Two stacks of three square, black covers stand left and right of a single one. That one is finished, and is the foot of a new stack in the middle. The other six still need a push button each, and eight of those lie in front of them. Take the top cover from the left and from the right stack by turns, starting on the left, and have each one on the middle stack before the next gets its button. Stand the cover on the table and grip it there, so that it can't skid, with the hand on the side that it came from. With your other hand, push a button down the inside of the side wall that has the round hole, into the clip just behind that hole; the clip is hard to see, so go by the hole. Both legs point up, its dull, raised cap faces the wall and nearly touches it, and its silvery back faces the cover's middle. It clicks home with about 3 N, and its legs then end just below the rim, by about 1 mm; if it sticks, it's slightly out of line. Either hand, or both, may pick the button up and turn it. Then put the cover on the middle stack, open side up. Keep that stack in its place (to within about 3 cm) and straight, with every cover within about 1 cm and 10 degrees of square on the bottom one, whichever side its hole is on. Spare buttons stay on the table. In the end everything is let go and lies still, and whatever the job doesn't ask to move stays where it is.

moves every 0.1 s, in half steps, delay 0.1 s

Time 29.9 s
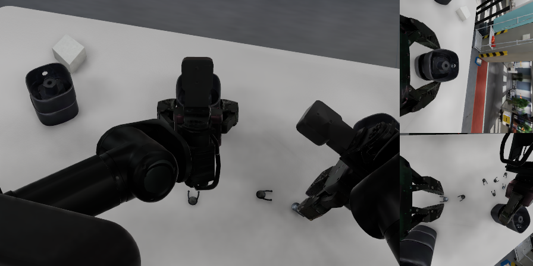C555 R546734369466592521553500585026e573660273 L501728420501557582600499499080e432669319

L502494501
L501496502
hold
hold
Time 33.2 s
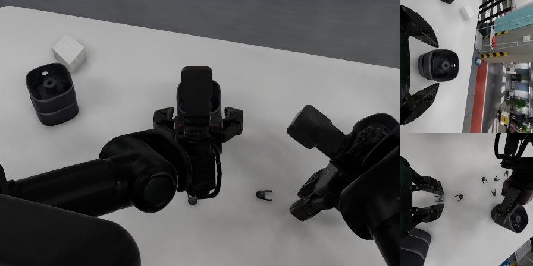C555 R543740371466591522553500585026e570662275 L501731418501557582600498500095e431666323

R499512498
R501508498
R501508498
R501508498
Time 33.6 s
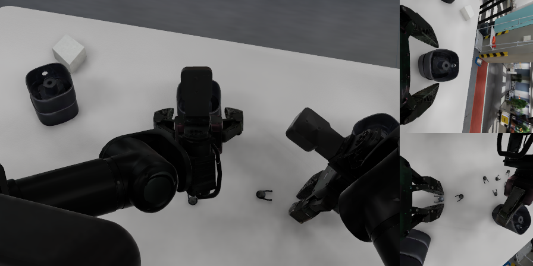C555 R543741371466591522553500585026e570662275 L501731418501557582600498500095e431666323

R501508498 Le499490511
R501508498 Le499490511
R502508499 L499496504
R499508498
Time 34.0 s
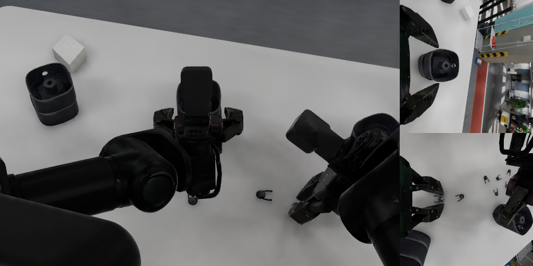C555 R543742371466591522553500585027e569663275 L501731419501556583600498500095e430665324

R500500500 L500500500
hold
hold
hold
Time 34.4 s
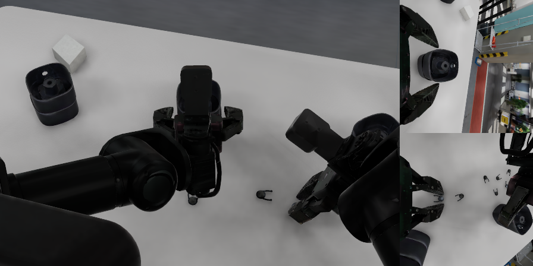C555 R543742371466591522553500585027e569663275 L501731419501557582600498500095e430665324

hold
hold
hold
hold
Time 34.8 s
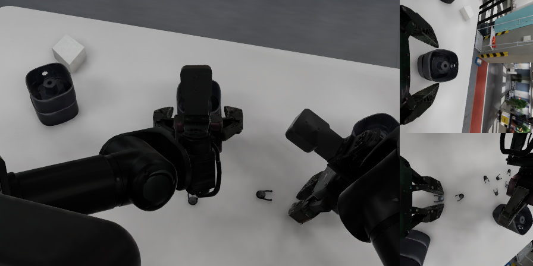C555 R543742371466592521553500585027e569663275 L501731419501557582600498500095e430664325

R499500498500500500473 L500494494
R499500498500500500473 L500490485
R501502496500500500482 L502480470
R501502498500500500485 L500476456
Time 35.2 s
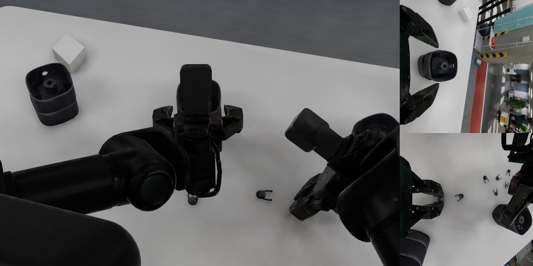C555 R543742371466592522553500585015e569663275 L501729417500556583600498501095e428665325

R501502498500500500485 L504472447501506502500
R501502498500500500485 L503472443501508502500
R500490494 L500480435504520507492
R499478488 L498486428508534512492
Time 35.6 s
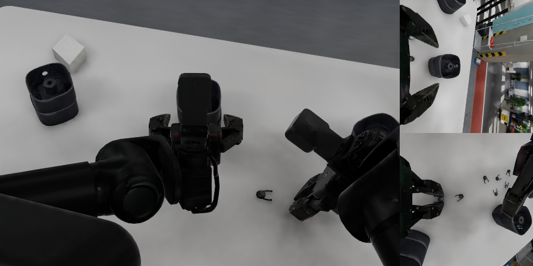C555 R543742370466592521553500585015e570663274 L501722405504555583600501494094e417666325

R484460486504508513490 L491496417511544518484
R471448487508514527490 L490498413514548521487
R463460488508528543490 L491500411515548523483
R454472490509542556490 L493496415519548522488
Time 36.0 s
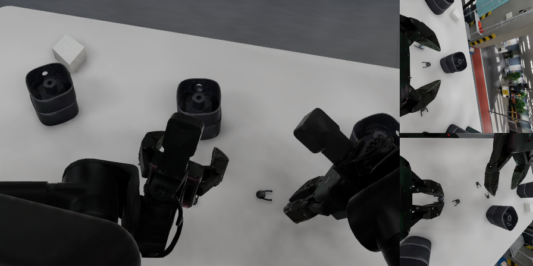C555 R537733367452583529561508579015e569666266 L498721389524549584592517464077e401664326

R449484487502554560490 L491496415522548521483
R449486487496558559490 L488500414522546521488
R450484491487564556490 L490500413524544520483
R452484491476568555490 L490498413526544520488e451488489
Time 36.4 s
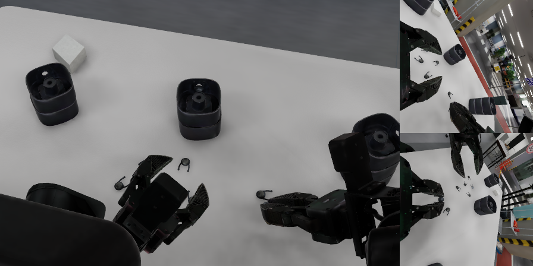C555 R526731365439561550579541546015e556677255 L496719372545539580571538442059e389660326

R452478493467568551490 L490502412529542521483e454490486
R455478496459568547490 L485504411530540518488
R454472500452562545490 L493506417528536517485
R454472499444558545490e461502525 L494506433525530516490
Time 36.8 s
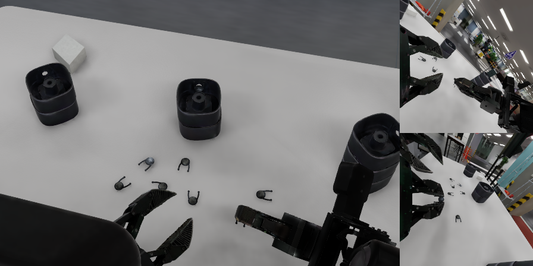C555 R515729363444558560570571496016e533686254 L494719356563529573547561436042e382658325

R484484496454540530490e507498509 L500502463515518508494
R469482486436544539490 L511508488505508505500
R465480479417550546490 L528506503505506503500
R465484472417544546490 L536506511504506501500
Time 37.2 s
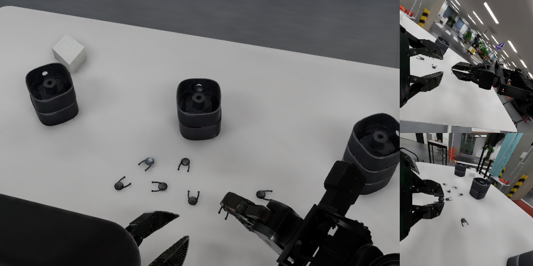C555 R512727366449562560559576471016e529686256 L497720351568526568538567437036e382657325

R460492461417534544490 L536508519
R465502458433520536490 L530504517
R469502465459508524490e531498491 L522502510
R485500492490500507490e534498486 L510502506
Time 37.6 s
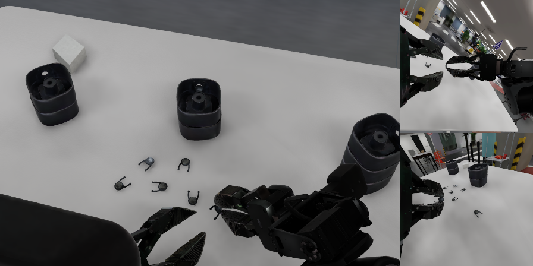C555 R508726362445570546538570440016e529686257 L502721353569525568537568437036e387659326

R503504495 L505500503
L502502499e498508492
R503496503 Le498508492
R503496503
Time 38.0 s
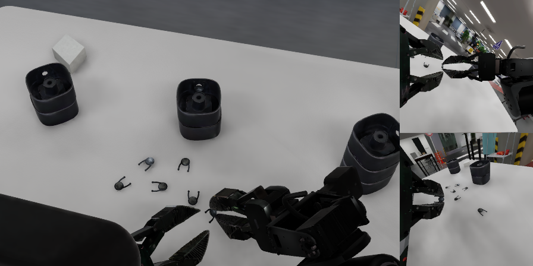C555 R507726360444570544538569438016e532686255 L503721354569525568537568437036e387659326

R503496503
R501498502
R501498502
hold
L503502503
L506504507
L511504509498502499495
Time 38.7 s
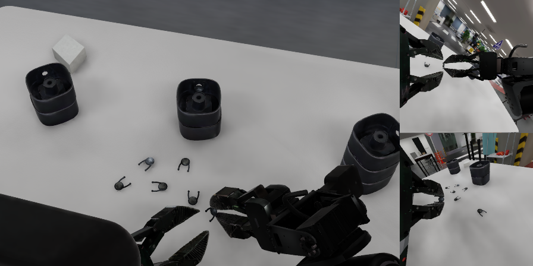C555 R507726361444570544538569438016e532686256 L503722355569525568537568437036e387660326

L516506512497502497495
L512504513499500498494
L509502510
L505500503500500500468
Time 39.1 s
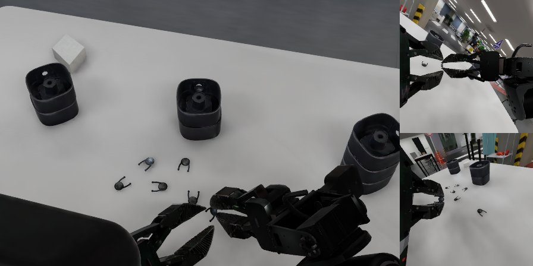C555 R507726361444570544538569438016e532686256 L505723357570526567537567436030e389660326

L502498501500500500469
L502498499500500500479
L502498499500500500480
L502498499500500500480
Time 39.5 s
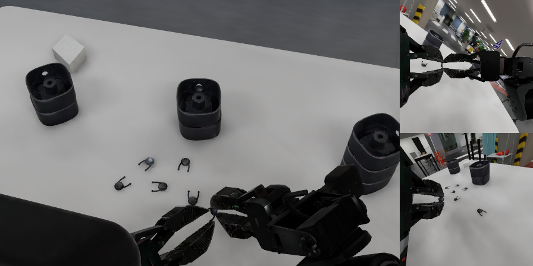C555 R507726361444570544538569438016e532686256 L505723357569526567537567436020e389660326

L502498499500500500480
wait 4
R500500500500500500519
R500500500500500500519
R500500500500500500516
R498500501500500500507
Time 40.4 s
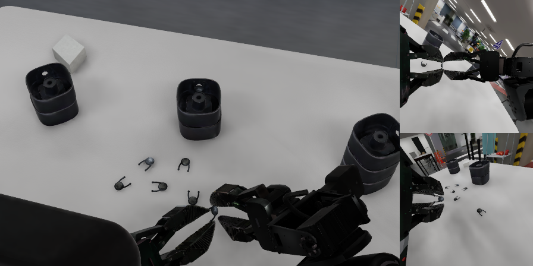C555 R507726361444570544538569438031e532686256 L506722357570526567537567436020e389660326

hold
hold
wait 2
R509494495
R516488491
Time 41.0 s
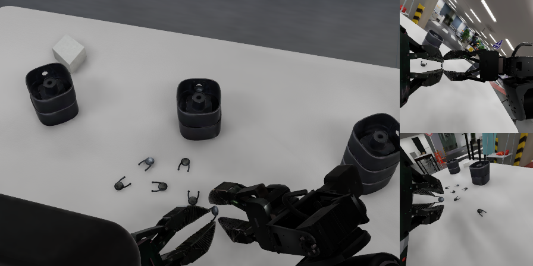C555 R507725361444570544538569438033e535685255 L506722356570526567537567436020e389660326

R542480486505496496500e560490477
R560472485510492491500e590482472
R593478497526480474514 L492502502
R606478514544466465514 L487500504499502502490
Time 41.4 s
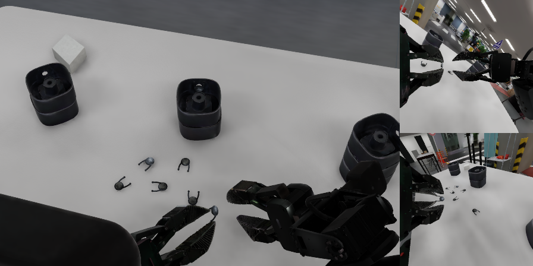C555 R517720359445569547548572450036e547682253 L505722357570525567537567436020e388658327

R630478528551462454523 L474500505497508519490
R638476534554460449517e607440503 L464498506495516535490
R637470536556460447523e628418468 L463488510495526547490
R642474533559454438517e629404449 L460486511494532558490
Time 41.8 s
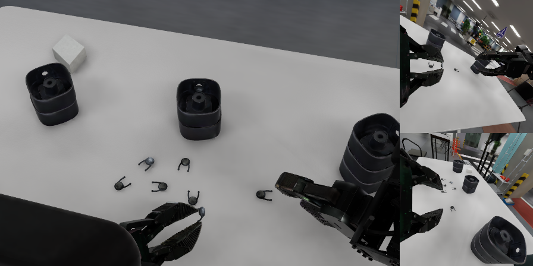C555 R541716366453566559575565488061e564673254 L498725357568546557512569429020e385650331

R602482517544460450511e594424459 L479478512499520534490
R608480515546454441517e586420457 L482478516499524532490
R620482520548454434514 L463500502487538551490
R611492525538464444519 L460478522490546553490e510384535
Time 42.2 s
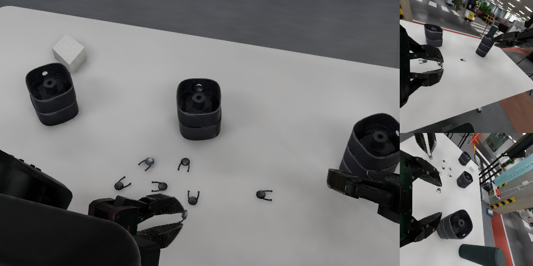C555 R565710373461559570592526530080e579660248 L492724357560571538473562426020e385632339

R600502532529474454513 L461478524491550550490e516388527
R572502536515486473509 L455484525488552547490
R547500533505496488500 L455486525486554546490
R522496521 L452488530482554540490
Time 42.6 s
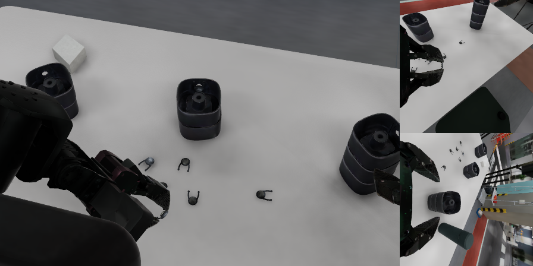C555 R580710380464558573590500544094e584655249 L483721358540592506428535441020e390613344

R506498507 L454488528479554537490
L455492531476552534490
L461494525475552528490
L473500522480536518490e553536510
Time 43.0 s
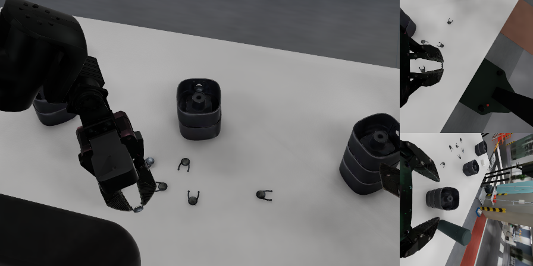C555 R581709380465558573590500543094e584655251 L474718360512596477404506473020e399608346

L483502515487522512490
L495504505493510504490
L502504501
hold
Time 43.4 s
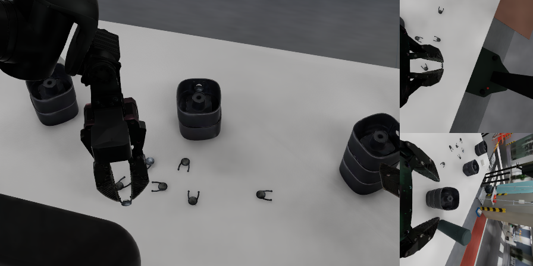C555 R581709380465558573590500543094e584655251 L471719363505595470402499483020e406613348

hold
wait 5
R496508507
R493518512
R486528525
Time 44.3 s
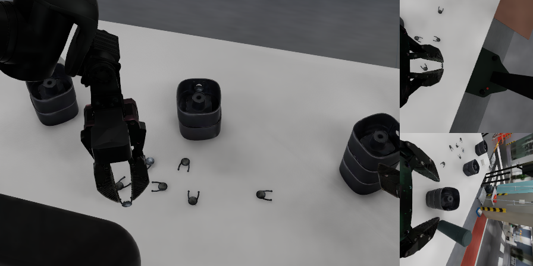C555 R580712381465558573590500543094e582656252 L472719362505595470402500482020e406613348

R483532534
R478532540
R483528542
R488518532
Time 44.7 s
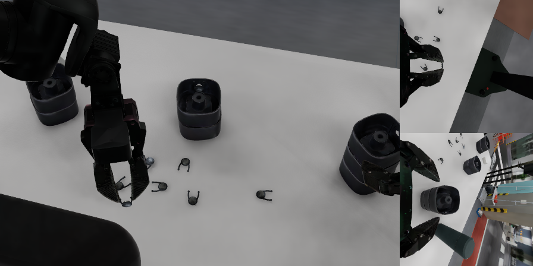C555 R576719388465558573590500543094e579660258 L472719362505595470402500482020e406613348

R492510523
R499502513502500499460
R499498504502500499460
R502498501500500500460
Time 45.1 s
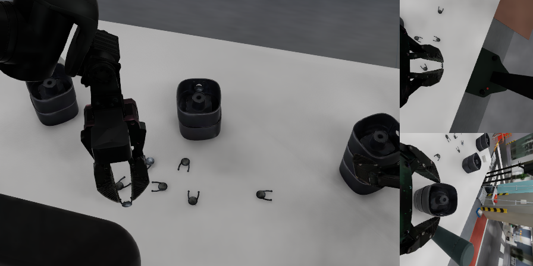C555 R575720391465558574590500543082e577661262 L472719362505595470402500482020e406613348

R502498501500500500460
R502498501500500500460
R502498501502500499460
hold
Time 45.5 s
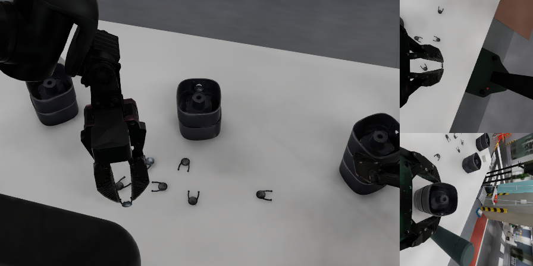C555 R575720391465558574590500543082e577661262 L472719362505595470402500482020e406613348

hold
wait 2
R499490498
R499480496
R496468472
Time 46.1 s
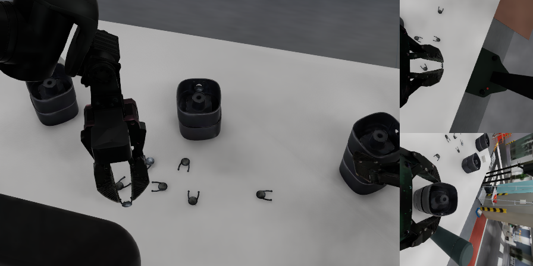C555 R574718391465557574590500543082e578660259 L472719362505595470402500482020e406613348

R492462448
R469482426497492497490
R444500414495482495490
R413522427492466494490
